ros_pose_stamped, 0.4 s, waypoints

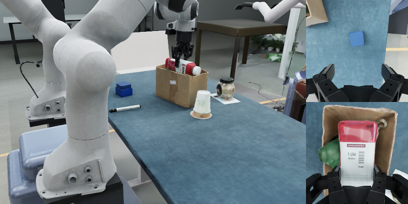R 560 171 179, -5 1 -100, 95 30 -4, 50. L 319 370 297, 0 0 -100, -100 -1 0, 85. Camera -143 -932 518, 41 83 -38, 90 -44 1
right_pose: {position: {x: 0.5599, y: 0.1709, z: 0.1795}, orientation: {x: -0.592, y: -0.805, z: 0.011, w: 0.022}}
right_gripper: {position: 0.0501}
left_pose: {position: {x: 0.3189, y: 0.3695, z: 0.2971}, orientation: {x: -0.709, y: 0.705, z: -0.001, w: 0.001}}
left_gripper: {position: 0.0849}

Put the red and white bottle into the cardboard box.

right_pose: {position: {x: 0.5713, y: 0.1757, z: 0.1716}, orientation: {x: -0.591, y: -0.806, z: 0.001, w: 0.000}}
right_gripper: {position: 0.0102}
left_pose: {position: {x: 0.3187, y: 0.3698, z: 0.2972}, orientation: {x: -0.709, y: 0.705, z: -0.001, w: 0.001}}
